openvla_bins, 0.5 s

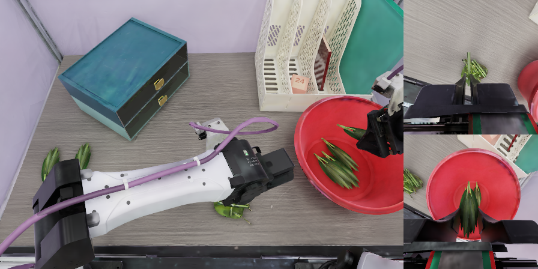R 388 10 591, -31 -8 95, 85 -46 24, 41. L 46 104 615, -17 -10 98, 92 -37 13, 7. Camera 707, -2 -50 -86

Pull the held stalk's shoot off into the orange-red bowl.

142 150 167 128 128 128 102 144 153 143 122 129 149 6
